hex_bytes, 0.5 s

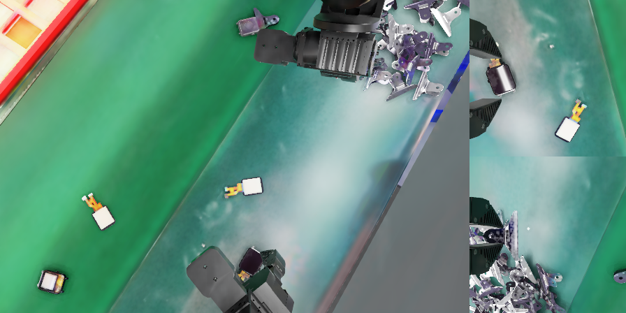R 228 620 305, 42 85 32, 15 -41 90, 21. L 32 660 -76, -1 98 20, 78 -12 61, 55. Camera 707, 0 98 19, 100 0 0

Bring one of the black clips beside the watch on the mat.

86D59E70E8399743D4DDD7E07897E666299DBA57AD
